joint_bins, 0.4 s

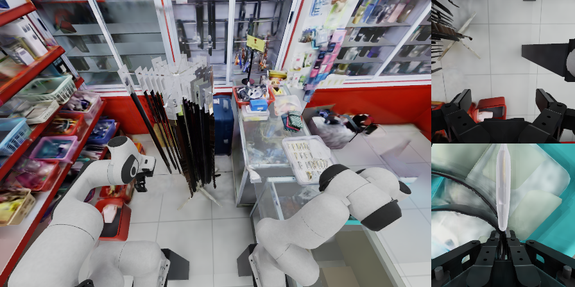R joints -52 27 -19 -117 13 142 -67, 194 -868 87, -1 -1 -100, -84 -54 1, 5. L joints 0 -40 1 -153 -1 112 46, 329 305 314, -3 -1 -100, -100 1 3, 85. Camera -82 -41 1125, 62 -2 -78, -5 -100 -1

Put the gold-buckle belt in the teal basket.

128 128 128 127 128 128 128 1 128 128 128 128 128 128 128 255
